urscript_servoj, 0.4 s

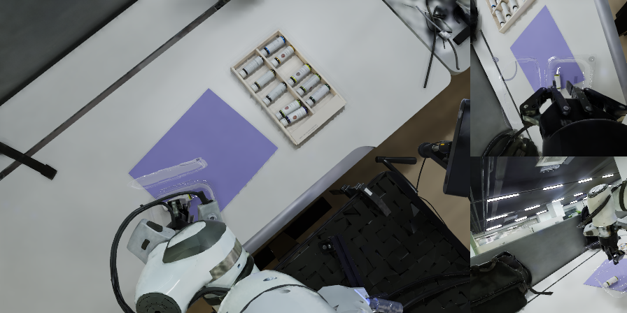R joints -10 7 25 -153 -72 158 18, 415 99 134, 30 -26 -92, -84 39 -38, 27. Camera 361 1 1001, 9 -8 -99, -66 -75 0
servoj([-0.1776, 0.1150, 0.4346, -2.6653, -1.2500, 2.7564, 0.3079])
rq_move(171)

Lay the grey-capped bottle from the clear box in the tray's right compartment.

servoj([-0.0767, 0.3688, 0.3745, -2.4925, -1.4917, 2.7016, 0.4330])
rq_move(170)
